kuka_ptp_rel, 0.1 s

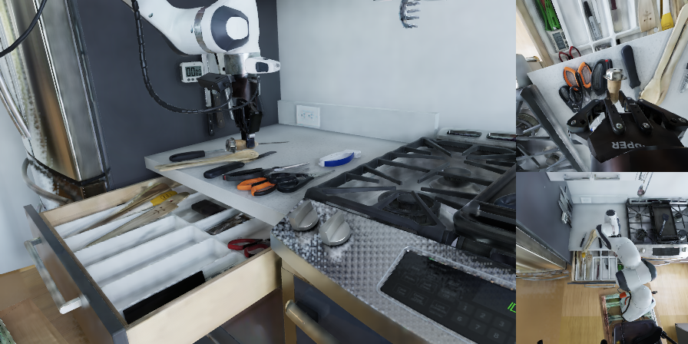R joints 23 25 -12 -94 7 120 28, 658 150 95, -1 1 -100, 35 94 0, 25. Camera 48 -498 321, 66 67 -33, 69 -72 -7

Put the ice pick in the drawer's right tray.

PTP_REL {A1 0.23, A2 -1.96, A3 0.05, A4 -2.72, A5 -0.43, A6 0.76, A7 -0.27}
GRIP(0.0)
